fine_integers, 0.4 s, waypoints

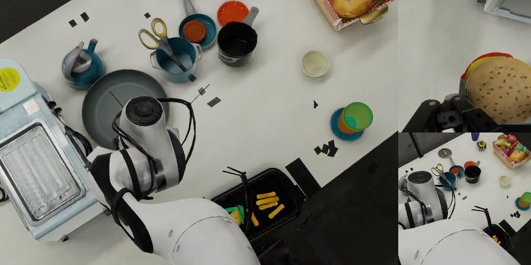R 555 -42 141, -3 23 -97, 98 19 2, 65. Camera 315 -61 1281, 19 -14 -97, -60 -80 0
55530,-4212,14105,-18851,-22910,-2381,6515

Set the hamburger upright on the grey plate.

69496,-9669,9870,-19391,-21979,-2640,2528
